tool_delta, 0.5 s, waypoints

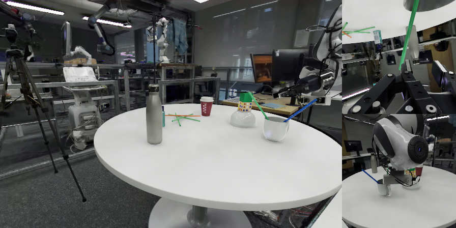R 488 110 745, -94 34 -5, 0 -17 -99, 36. Camera 312, 0 26 97, 100 -1 0

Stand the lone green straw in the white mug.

R444509457498498500500
